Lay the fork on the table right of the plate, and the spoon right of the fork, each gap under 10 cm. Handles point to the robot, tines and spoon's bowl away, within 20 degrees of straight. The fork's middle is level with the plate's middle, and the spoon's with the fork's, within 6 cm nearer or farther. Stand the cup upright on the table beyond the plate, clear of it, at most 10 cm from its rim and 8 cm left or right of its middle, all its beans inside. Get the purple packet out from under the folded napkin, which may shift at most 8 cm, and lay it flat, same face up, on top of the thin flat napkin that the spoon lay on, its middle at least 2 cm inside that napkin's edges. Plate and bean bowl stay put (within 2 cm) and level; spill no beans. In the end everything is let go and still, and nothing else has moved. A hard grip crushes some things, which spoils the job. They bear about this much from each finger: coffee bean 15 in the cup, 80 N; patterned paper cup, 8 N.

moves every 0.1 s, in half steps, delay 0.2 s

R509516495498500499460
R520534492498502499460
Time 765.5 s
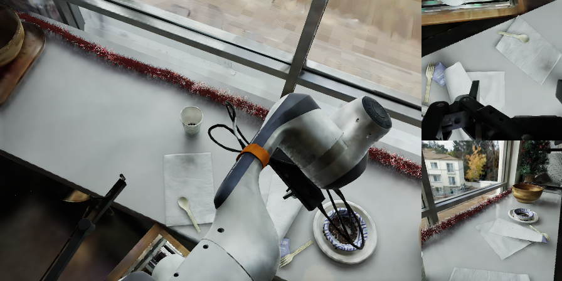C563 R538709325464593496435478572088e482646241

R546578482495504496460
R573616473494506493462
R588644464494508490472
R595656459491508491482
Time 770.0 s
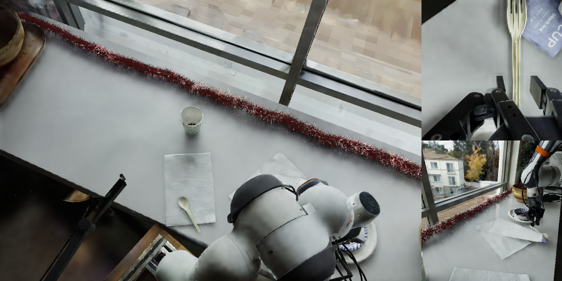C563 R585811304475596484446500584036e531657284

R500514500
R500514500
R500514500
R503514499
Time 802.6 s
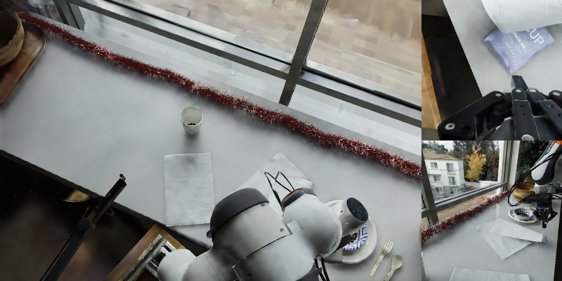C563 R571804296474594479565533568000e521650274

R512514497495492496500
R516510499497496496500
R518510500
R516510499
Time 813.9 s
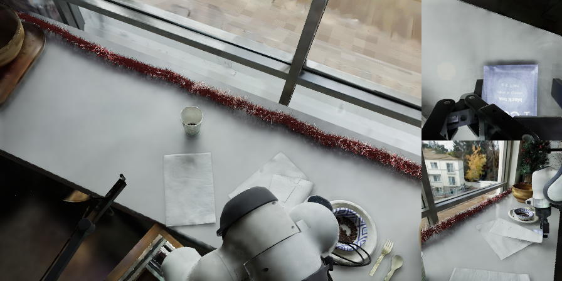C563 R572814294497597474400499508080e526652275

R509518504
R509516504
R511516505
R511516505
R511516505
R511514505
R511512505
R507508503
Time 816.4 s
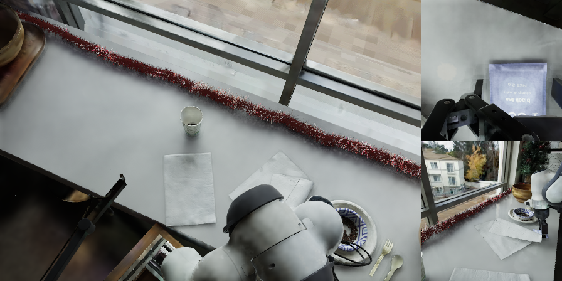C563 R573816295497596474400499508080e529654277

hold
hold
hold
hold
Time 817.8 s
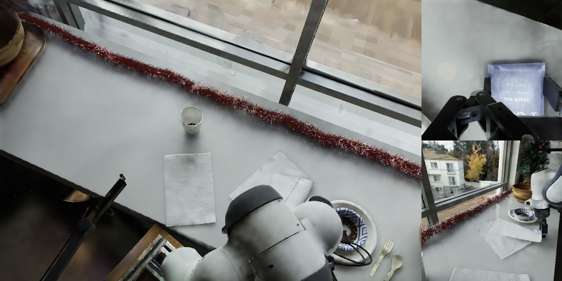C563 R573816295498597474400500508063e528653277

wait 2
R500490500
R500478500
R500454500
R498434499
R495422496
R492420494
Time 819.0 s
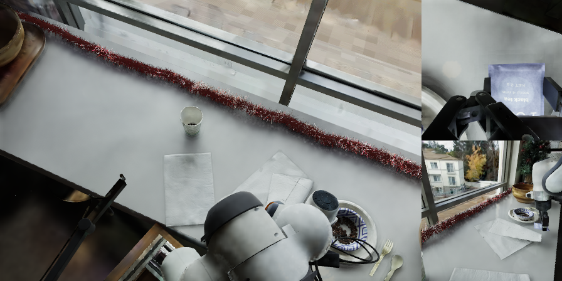C563 R575805296500597475400502509063e519649272

R488490492497498505490
R490492493497498505490
R492492494497498505490
R494490495497498505490
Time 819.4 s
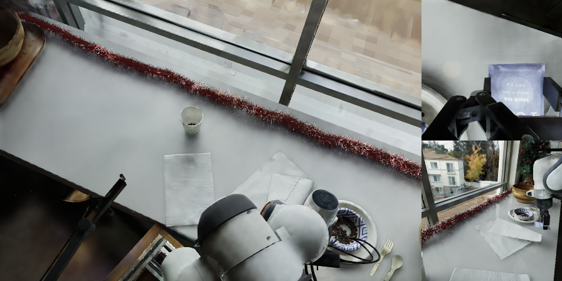C563 R574803295500597475400503509063e516648271

R495492496
R499492497
R501496498
hold
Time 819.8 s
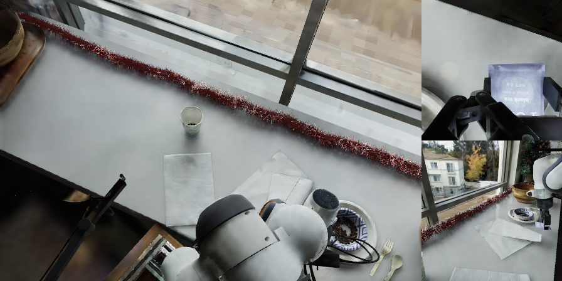C563 R573803295499597474400501508063e515647270

hold
hold
hold
R494490513500506500490
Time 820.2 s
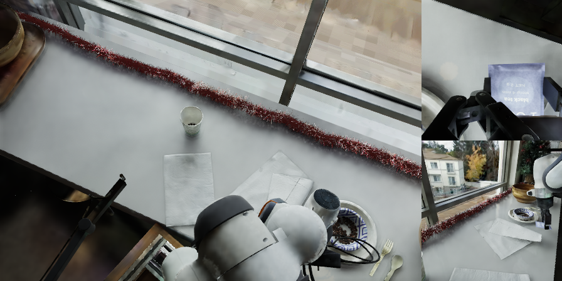C563 R573802294498596474400500508063e515647270

R487478523500512500490
R469446552500528500490
R452418577501540498490
R426412604500552496490
R407416622498560495490
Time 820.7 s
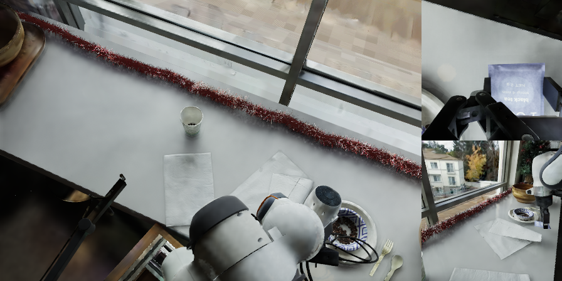C563 R570799298494596474401498515063e512646270

R389444627498564495490
R381470625497566496490
R376492621497566496490
R376504616496566498490
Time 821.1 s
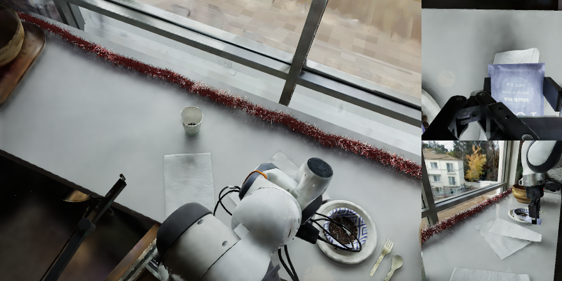C563 R556787316488597478409498542063e502644268

R372510612496566498490
R368514610496566500490
R362522605496566500490
R359530601496568498490
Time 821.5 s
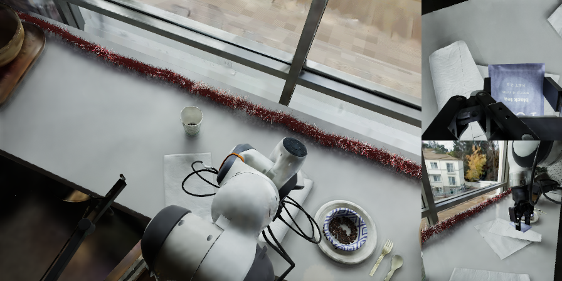C563 R536786333482597482427499568063e498644270

R359546597498568499490
R358556594499568497490
R361574589498568499490
R361586583498568499490
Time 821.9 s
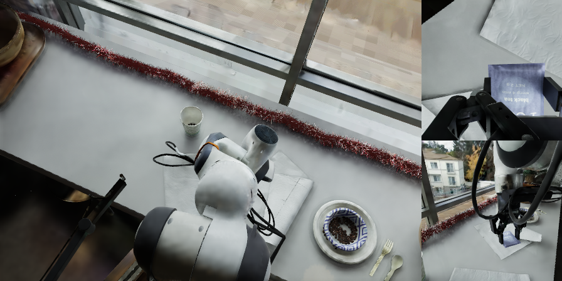C563 R516787345477596487448499585063e496645272

R377612572498562499490
R391632566497554501490
R428622545497538501490
R460606532496524503490
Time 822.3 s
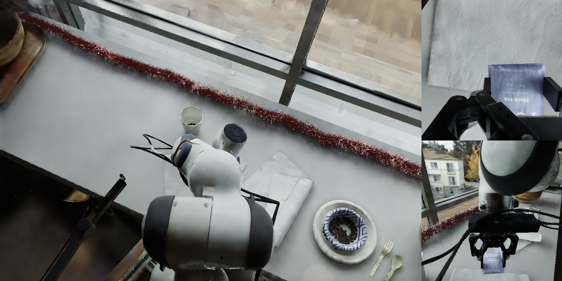C563 R494798358476597495478499598063e500648283

R486578524497514501490
R501556521500510500490
R505538518501508498490
R502526514501506498490
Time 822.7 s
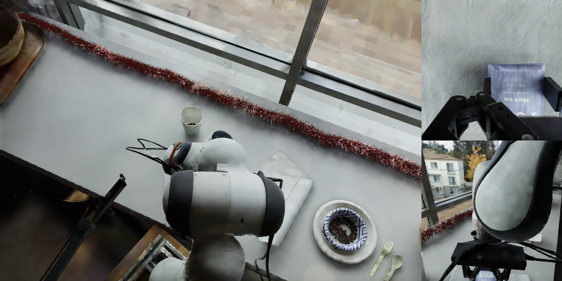C563 R486810361473596497489500599063e506654296

R501520512500504496525
R502518510500504496525
R503518508500504496525
R501518507499506497518
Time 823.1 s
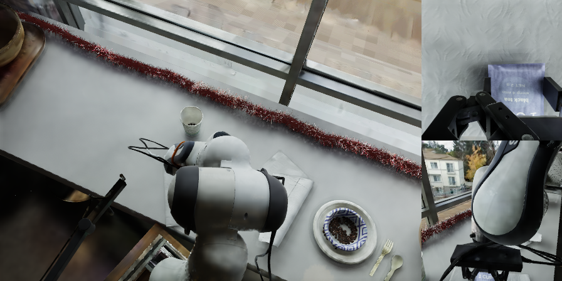C563 R486812362473596497489500599066e508655298

R499516506499504497509
R499512506
R500508504
hold
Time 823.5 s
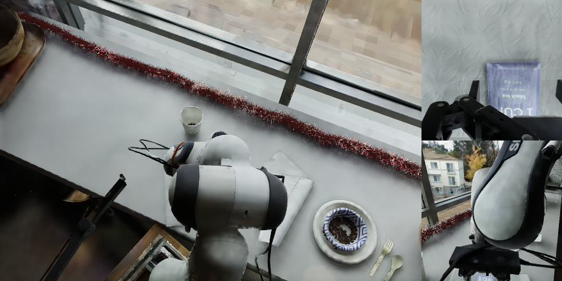C563 R486814362474597497491500600088e508656299

hold
hold
hold
hold
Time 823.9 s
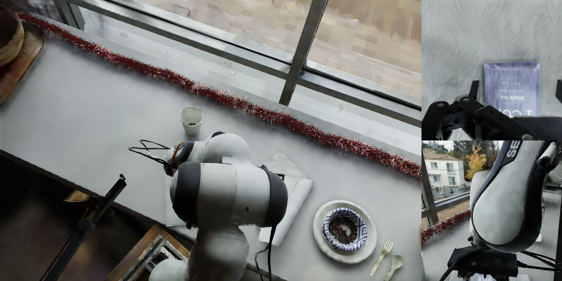C563 R486814363474597497491500600088e509657301

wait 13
R500498496
R500500496
R498500495
hold
hold
hold
hold
hold
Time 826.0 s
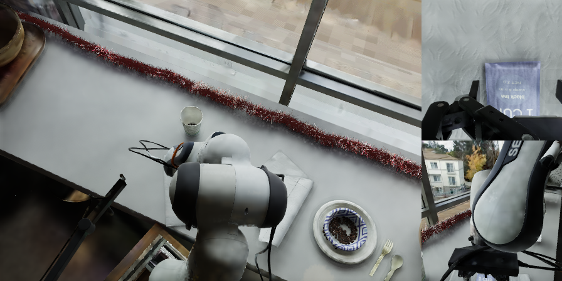C563 R487814363474597497491500600088e508656300

R499482502
R500466500
R509430518499508511500
R519400535499516521500
R539412572500528542500
R556434606503538559500
R563466629507544570500
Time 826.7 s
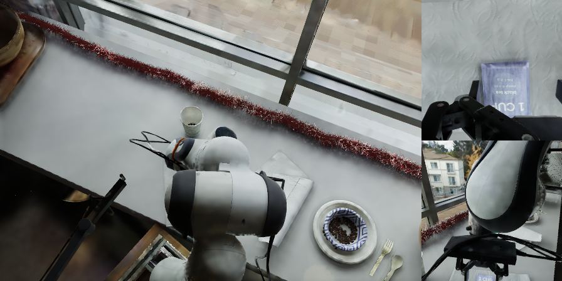C563 R487806365470595498496501600088e508654295

R563490643512546578500
R547512653517546581500
R536524658521548583500
R516532654526544576500
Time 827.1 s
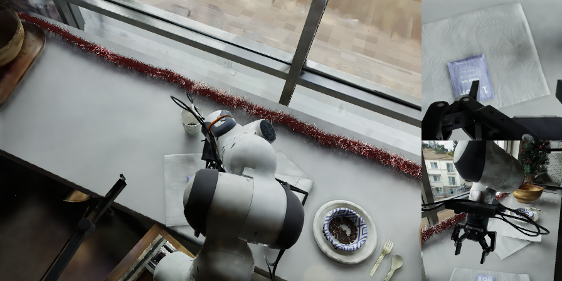C563 R498796379445583510518500598088e517656294

R501534647527542570500
R488534627525536559500
R483532611524532551500
R484526585520524538500
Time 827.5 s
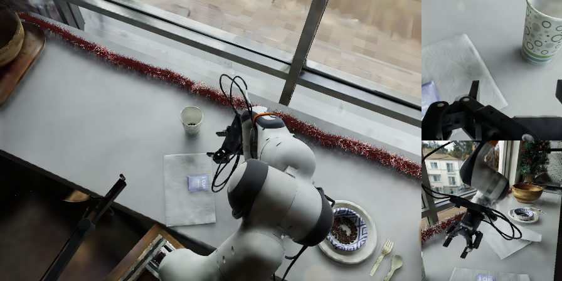C563 R501799397425558532539500592088e536670301

R489522566515520529500e545578526
R498516546511514519500e526552519
R502510532507510512500
R505508522505506509500
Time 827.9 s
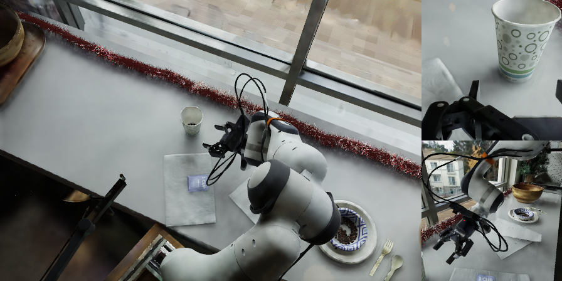C563 R498802407421542544549500587088e545682305

R505508518504504506500
R504510515502504505500
R503514512502504505500
R501514512502504505500
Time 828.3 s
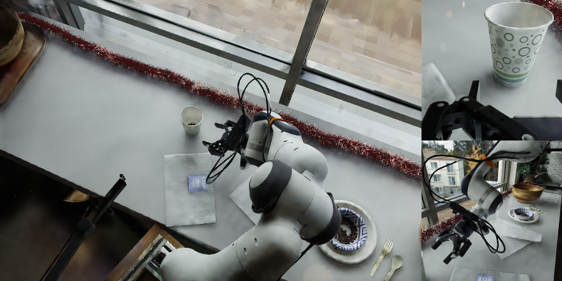C563 R498801409421540546550500586088e546683305

R501514507
R502510505
R501506503
hold
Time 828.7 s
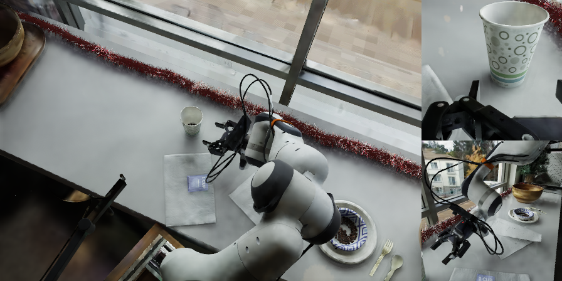C563 R498803410420537548552500586088e547685306

hold
R499496497
R502496496
R502498496
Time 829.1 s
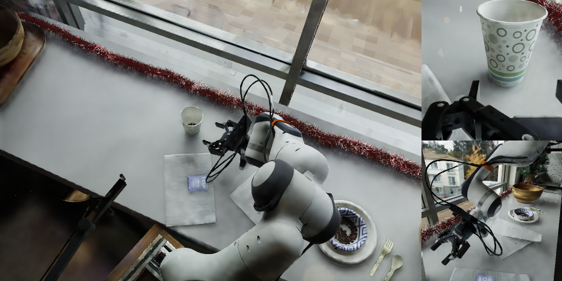C563 R498803411420537548552500585088e547687306

R502498496
R502496496
R502496496
R502496496
R502496496
R500498496
R498498495
R498500495
R498500495
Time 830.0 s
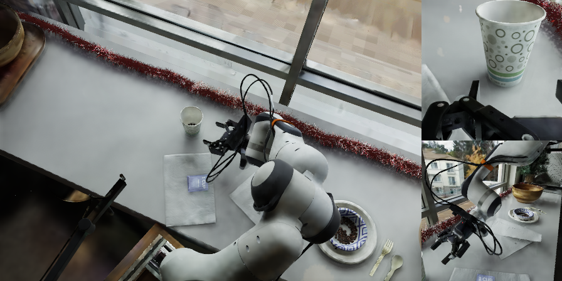C563 R499803411421537548552500585088e547686306

R497500496
hold
hold
hold
